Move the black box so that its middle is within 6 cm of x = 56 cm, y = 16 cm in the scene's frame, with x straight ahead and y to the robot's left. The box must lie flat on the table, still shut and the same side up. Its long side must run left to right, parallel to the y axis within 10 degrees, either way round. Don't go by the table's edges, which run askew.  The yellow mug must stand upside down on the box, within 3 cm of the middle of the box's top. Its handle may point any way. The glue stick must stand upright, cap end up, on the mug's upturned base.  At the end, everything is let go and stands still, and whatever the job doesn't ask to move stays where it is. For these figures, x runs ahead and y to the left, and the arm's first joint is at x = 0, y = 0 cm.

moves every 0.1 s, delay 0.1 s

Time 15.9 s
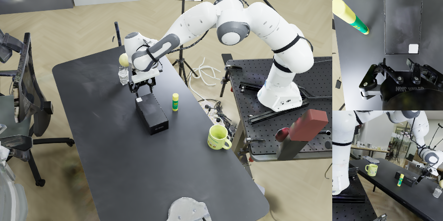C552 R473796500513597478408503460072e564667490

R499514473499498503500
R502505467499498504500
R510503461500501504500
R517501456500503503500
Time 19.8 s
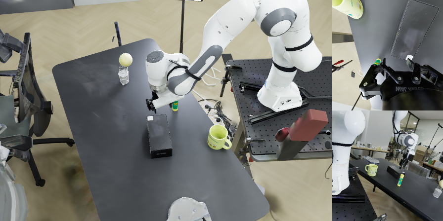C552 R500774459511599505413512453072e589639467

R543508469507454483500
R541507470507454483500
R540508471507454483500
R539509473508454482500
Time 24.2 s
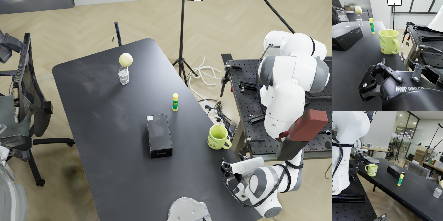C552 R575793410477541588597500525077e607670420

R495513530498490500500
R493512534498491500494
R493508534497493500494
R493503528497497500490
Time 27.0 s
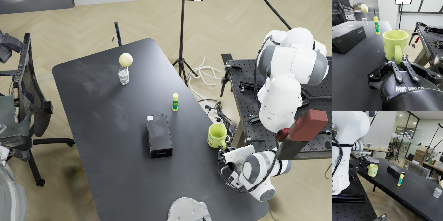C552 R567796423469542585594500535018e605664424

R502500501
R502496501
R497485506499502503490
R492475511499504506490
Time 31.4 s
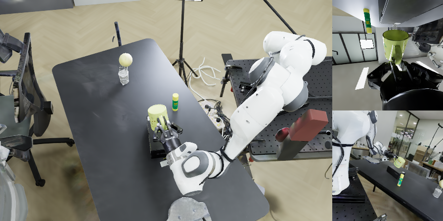C552 R495750432466495594406499466018e598684420

R499499502
R499499502
hold
hold
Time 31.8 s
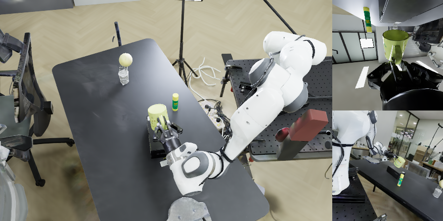C552 R494750433466494594406500466018e599684419

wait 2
R498507502
R496514504
R495522504
R494528504
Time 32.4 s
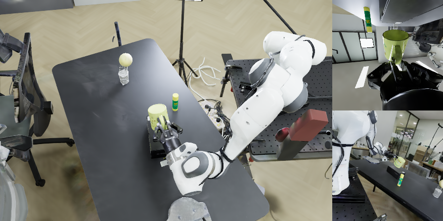C552 R495751433467494594406501467018e598686419

R494528500
R496526495
R498523490497499501490
R499521487497499501490
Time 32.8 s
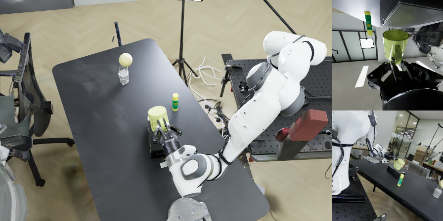C552 R494757433467493594406502467018e597690419

R501520487
R502519488
R502522488
R503525488
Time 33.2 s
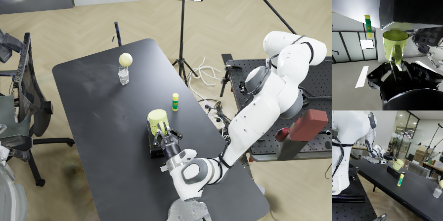C552 R495759430466492594406501466018e597694419

R503527488497500499490
R502529489497500499490
R501528491496500499490
R500526493496500499490
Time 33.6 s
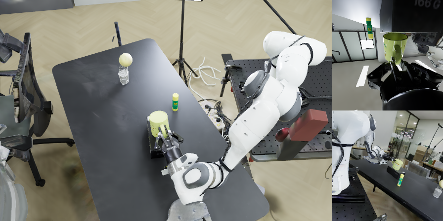C552 R496762427466491594406501466018e597698418

R499523496496500499490
R499520498496500499490
R498519500496500499490
R498518500495500498490
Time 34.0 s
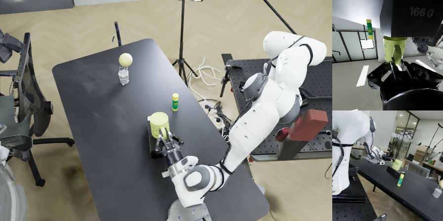C552 R496763426466491594406500466018e597701418

R498518500495500498490
R498518500495500498490
R498517501496500499490
R497514502497500499490
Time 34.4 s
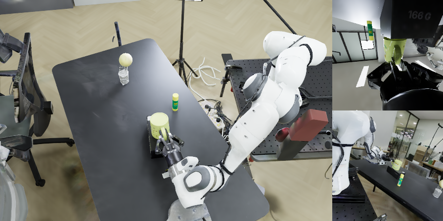C552 R496765425466493594406501466018e597701419

R497512504
R497510504
R498507503
R499503501
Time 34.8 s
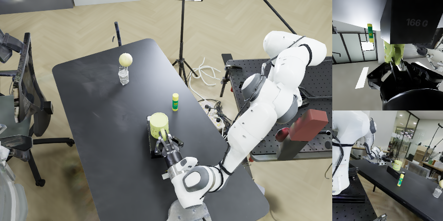C552 R496767426466494594406501466018e596702419

hold
hold
hold
R500501500499500500527
R500501500499500500527
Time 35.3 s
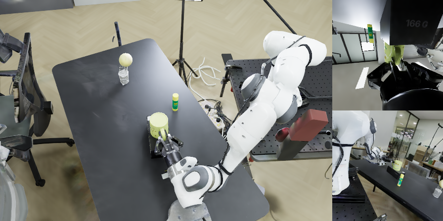C552 R496767426466494594406501466018e596702419

R500501500499500500527
R501496499501500501519
R502493498502500501510
R502492497
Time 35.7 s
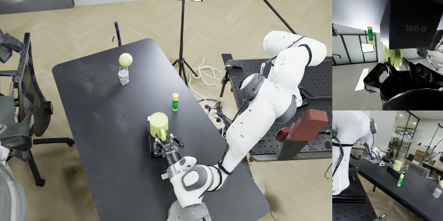C552 R495769427466497594406501466045e595703420

R502492497
R503493498
R503493498
R502494499
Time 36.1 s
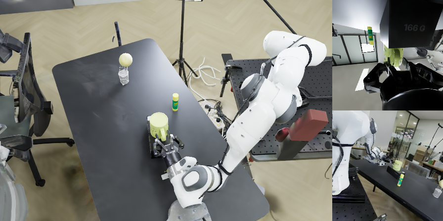C552 R496769426466496594406500466045e595703419

R501495500
R499496501
R498497501
R500497497
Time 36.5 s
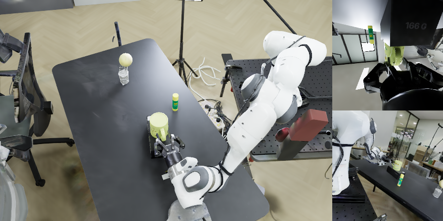C552 R496768426467495594406500467045e596703419

R502496492
R507494480
R510492470
R513480461
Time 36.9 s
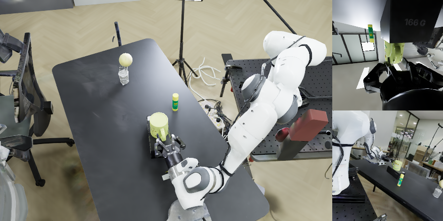C552 R497765423467494594406499466045e597703419

R515472457
R515469477491505494509
R513469498484509490509
R511474527474516485520
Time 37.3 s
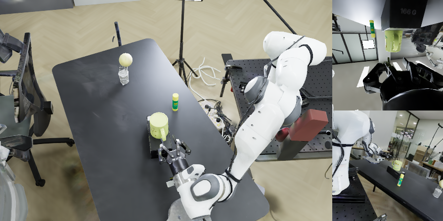C552 R502756413468498595405500468055e598699418

R511477548467520480512
R512484560461521479521
R515489564458521480511
R521495563456520484516
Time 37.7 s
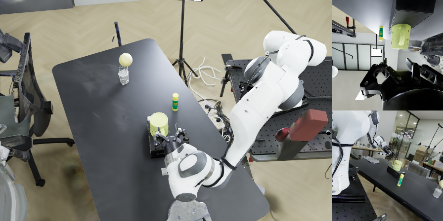C552 R501748427491530595401507488075e594677426

R527499560456520487507
R530505557455520493507
R531509555455520497500
R531514555456521502500
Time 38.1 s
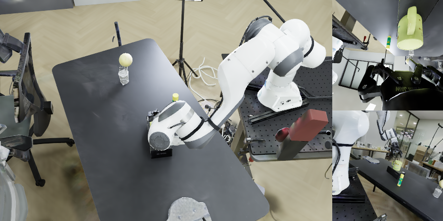C552 R503747447513566574401514505083e591653444

R532516554457522506500
R531521554460523511500
R530523555462525514500
R529528554465526518500
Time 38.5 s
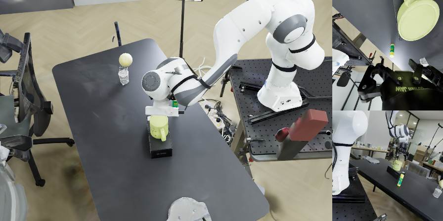C552 R506753466520589540403510524083e595636463

R528530553468527520500
R526527545473525519500
R523523537477522518500
R518515522483517514500
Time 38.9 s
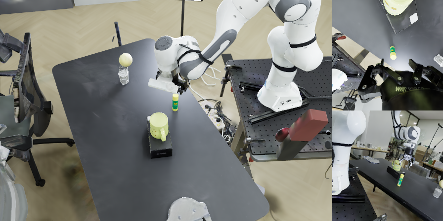C552 R511762483509599511411503546083e601629476

R513508513488512511500
R508502503492507507500
R505498498494504505500
R503497497496503504500
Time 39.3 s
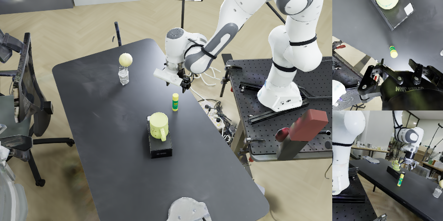C552 R514765487503600503415501553083e604627480

R502496497497502503500
R502497498497502503500
R502497498497502503500
R502497498497502502500
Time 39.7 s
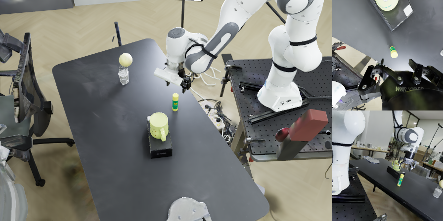C552 R514765486502600501416501554083e605626481

R502497499
R501498500
hold
hold
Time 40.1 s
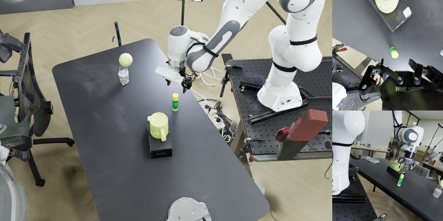C552 R514764486500600499417501555083e606626481

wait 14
R498500500
R498499500
R498504500
R498508500
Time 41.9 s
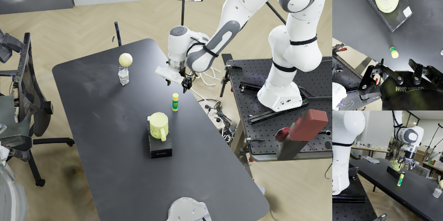C552 R514764486501600499417501555083e606626481

R498520499501499500495
R498531499501499500495
R497542499501499500491
R497549499501500500495
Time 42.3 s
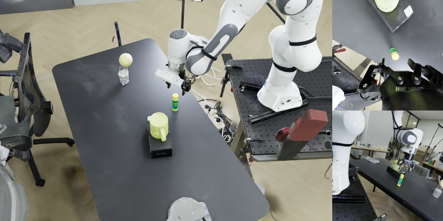C552 R514771485500600499417500555077e601628479

R497546501501500500491
R496540501501500500495
R496527502501499500494
R496517501
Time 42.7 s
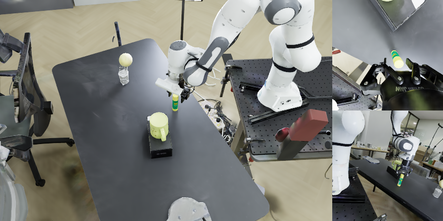C552 R514784485500600500417500555067e593634476

R496507501500499500489
R497501500499500500491
R498498500499500500484
R499498500500500500491
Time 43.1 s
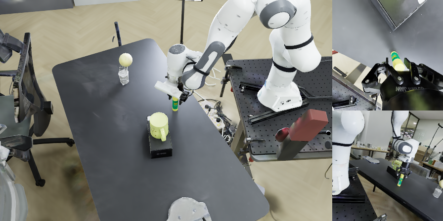C552 R513786486500600500417500555054e591636475

R500498499500499500460
R500498499500499500460
R500498499500499500460
R501499499500500500465
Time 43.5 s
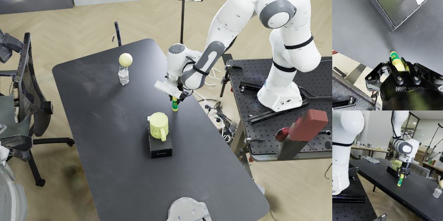C552 R513786486500600500417500555032e590636475

R501499500500500500468
R501499500500500500468
R501499500500500500468
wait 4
R501492500
R501485500
R500467497
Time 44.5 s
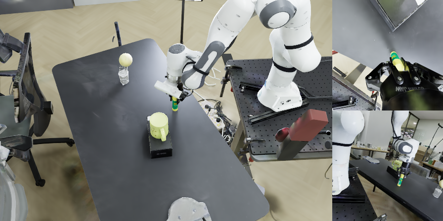C552 R512786485500600500416500555032e592635475

R501450496
R500433488
R498421481
R497415476
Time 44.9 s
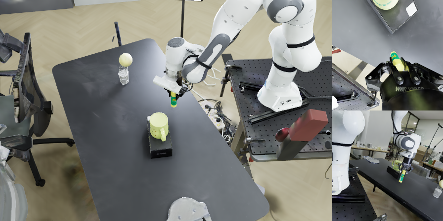C552 R510771483499600500415499553032e600630478

R496414474
R494421471
R492428469501503499490
R487444462502503499490
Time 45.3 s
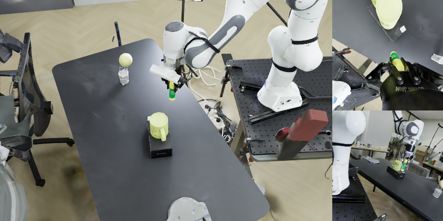C552 R508746473499600498415500553032e611624482

R483457455502502498490
R477475444503502498490
R472488436503502498490
R468500431503503498490
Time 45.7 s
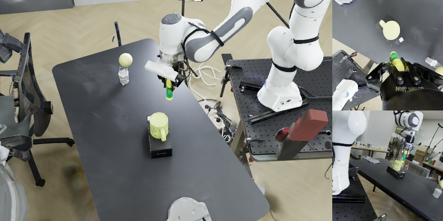C552 R503734458498600498415500553032e612624480

R465508429503503498490
R470514445502503498490
R476517462502503498490
R484518482502504497490
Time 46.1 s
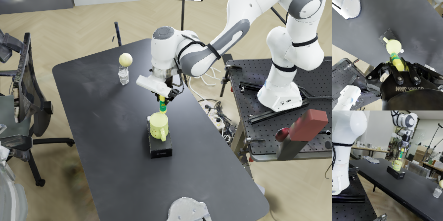C552 R495736440498600499415499552032e606627472

R490516493501504498490
R494514497501504498490
R496513498501503498490
R495511498500503499490
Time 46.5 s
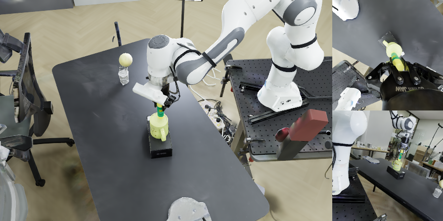C552 R494740438500600500415500553032e602630469

R495510498500503499490
R494509498
R494508498
R493507498
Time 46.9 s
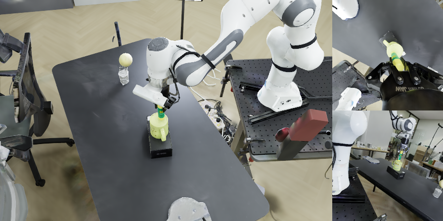C552 R495742438501600500415501553032e601631468

R493506498
R493505498
R492504498
R492504497
R492504497
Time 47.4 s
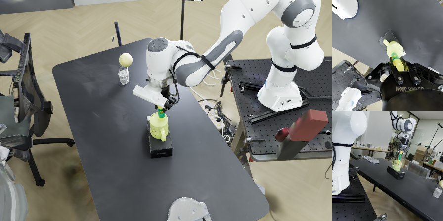C552 R495742438501600500415501553032e601631468

R493504498
R495503499
R497501499
hold
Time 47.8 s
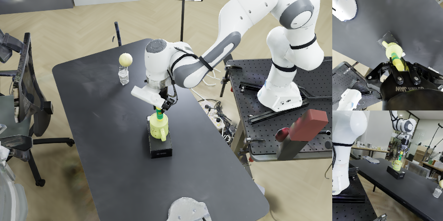C552 R493743438501600500416501555032e599632467

hold
hold
hold
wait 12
R502500500500500500524
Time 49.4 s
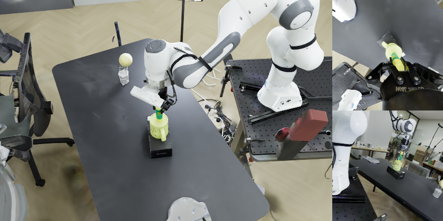C552 R493743438501600500417501555032e599632467

R502500500500500500524
R502500500500500500524
R502500501500500500517
R502500501500500500508
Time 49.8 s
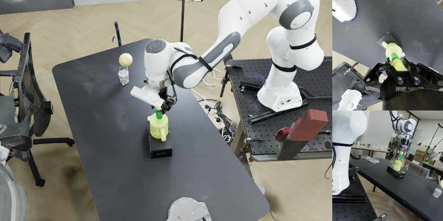C552 R493743438501600500416501555056e599632467

hold
R502501501
hold
hold
hold
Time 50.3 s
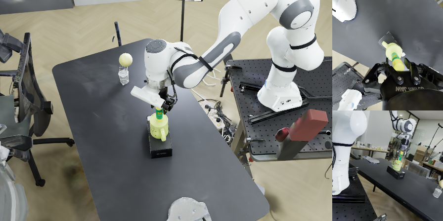C552 R493743438501600500416501555056e600632467

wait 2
R499495500
R499490500
R499477500500500501510
R499466500500500500510
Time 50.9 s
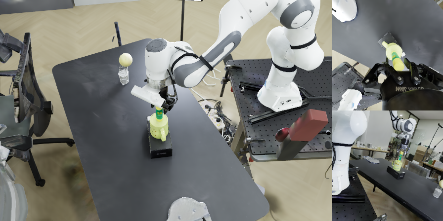C552 R493741438500600499417501555058e601631468

R500453501501500500518
R501444502502500499509
R500446503502500499514
R500452503503500498505
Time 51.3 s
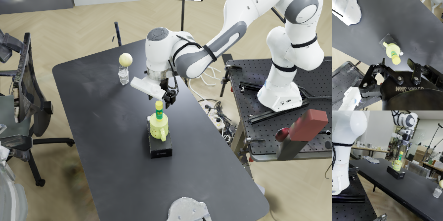C552 R493727437499600497417500555077e604628471

R500467504503500498507
R499479504503500498500
R498490504503500498500
R497496504503500498500
